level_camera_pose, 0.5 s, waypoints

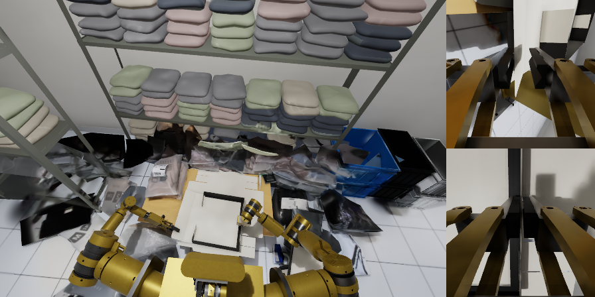R 169 1374 469, 4 98 21, 99 0 -15, 3. L -284 1374 424, 78 59 -22, 59 -80 -9, 20. Camera 1418, 2 76 65, 100 -3 0
R542843367504598521599500485003 L429844356578559478559420491020

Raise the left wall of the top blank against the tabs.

R543843367504598521599499484000 L429843355578559478559420490001
